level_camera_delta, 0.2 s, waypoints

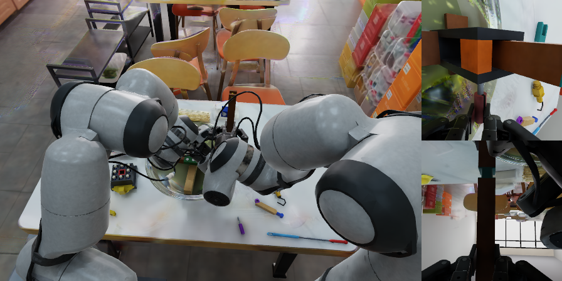R 69 723 659, 15 26 95, -99 0 16, 25. L 55 927 584, 66 72 -22, 72 -69 -11, 16. Camera 952, 0 78 63, 100 0 0

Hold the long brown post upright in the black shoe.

R499499500500499500475 L503499515502499501484
